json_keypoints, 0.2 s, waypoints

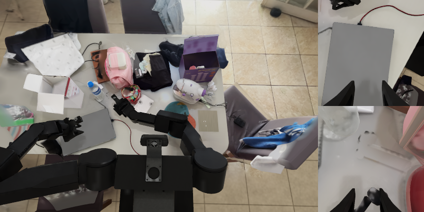R 414 260 13, 52 54 -66, 73 -68 1, 31. L 195 396 211, 21 -38 -90, -87 -49 1, 34. Camera 2 -17 1172, 32 0 -95, 2 -100 0
{"right": {"points": [351.7, 195.2, 92.5, 394.9, 277.9, 12.8, 432.7, 242.9, 13.5]}, "left": {"points": [170.0, 441.0, 319.1, 171.5, 382.5, 211.0, 218.3, 408.8, 210.7]}}

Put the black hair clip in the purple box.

{"right": {"points": [351.5, 195.6, 92.8, 397.3, 275.7, 12.8, 429.9, 245.3, 13.5]}, "left": {"points": [169.9, 440.9, 318.9, 171.3, 382.1, 210.8, 218.5, 408.7, 210.6]}}
